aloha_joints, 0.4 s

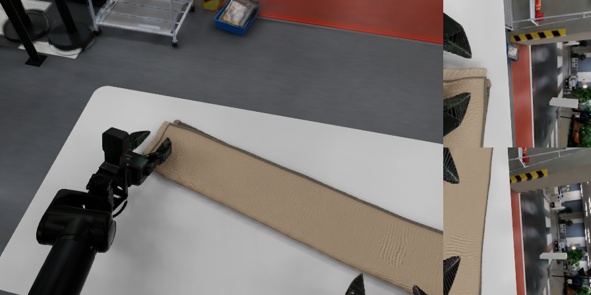R joints 33 0 3 -127 -3 14 2, 418 -192 110, 96 8 -28, 6 -100 -7, 93. L joints -22 20 -1 -57 14 3 -15, 662 360 26, 93 -11 -34, -11 -99 0, 50. Camera 134 49 831, 55 15 -82, 26 -97 0
[-0.381, 0.345, -0.025, -0.988, 0.247, 0.059, -0.270, 0.54, 0.581, 0.008, 0.053, -2.208, -0.046, 0.245, 0.027, 1.00]

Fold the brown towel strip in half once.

[-0.409, 0.346, -0.058, -0.899, 0.267, -0.003, -0.270, 0.53, 0.581, 0.008, 0.053, -2.208, -0.046, 0.245, 0.027, 1.00]
